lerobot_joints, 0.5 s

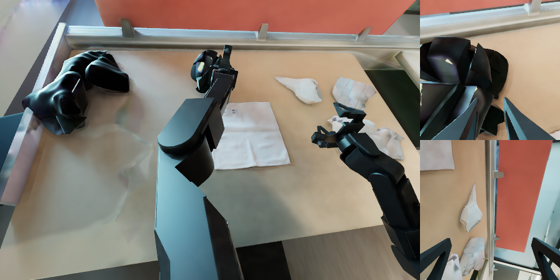R joints -8 31 12 -115 47 37 29, 476 -264 181, 97 -1 -26, 26 0 97, 100. L joints 65 -2 -74 30 68 13 -17, 745 46 120, 82 -22 -53, -25 -97 1, 30. Camera 181 219 648, 44 -14 -88, -11 -99 10
{"right_j1.pos": -8.3, "right_j2.pos": 31.3, "right_j3.pos": 11.7, "right_j4.pos": -115.3, "right_j5.pos": 46.9, "right_j6.pos": 36.9, "right_j7.pos": 28.7, "right_grip.pos": 100, "left_j1.pos": 65.0, "left_j2.pos": -2.4, "left_j3.pos": -73.6, "left_j4.pos": 30.3, "left_j5.pos": 68.0, "left_j6.pos": 12.6, "left_j7.pos": -17.2, "left_grip.pos": 30}

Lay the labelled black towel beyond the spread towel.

{"right_j1.pos": -8.4, "right_j2.pos": 31.3, "right_j3.pos": 11.7, "right_j4.pos": -115.3, "right_j5.pos": 46.9, "right_j6.pos": 36.9, "right_j7.pos": 28.7, "right_grip.pos": 100, "left_j1.pos": 64.6, "left_j2.pos": -13.4, "left_j3.pos": -73.8, "left_j4.pos": 55.0, "left_j5.pos": 67.4, "left_j6.pos": 23.1, "left_j7.pos": -25.2, "left_grip.pos": 31}
